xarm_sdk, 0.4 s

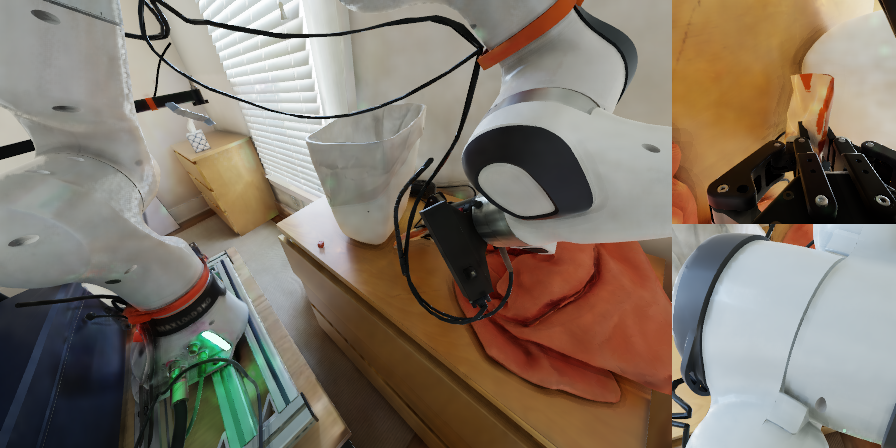R 460 -184 91, 14 74 -66, 8 66 75, 18. Camera 120 -393 430, 40 68 -61, 79 -60 -16
arm.set_servo_cartesian([460.0, -183.8, 91.3, 131.5, 1.7, 170.9])
arm.set_gripper_position(169)

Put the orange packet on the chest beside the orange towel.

arm.set_servo_cartesian([464.2, -183.5, 80.2, 131.8, 2.6, 170.6])
arm.set_gripper_position(0)
